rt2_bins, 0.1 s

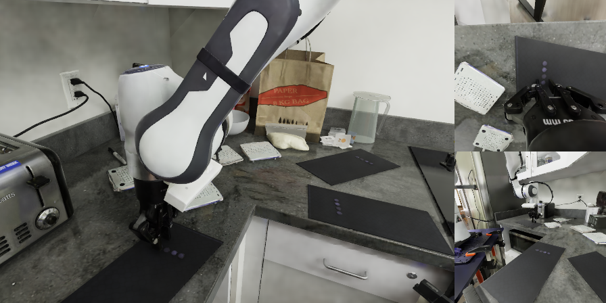R 473 340 25, -2 0 -100, -73 68 1, 28. Camera 42 357 447, 84 -30 -46, -33 -95 3

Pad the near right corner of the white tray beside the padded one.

0 128 128 128 128 128 129 174
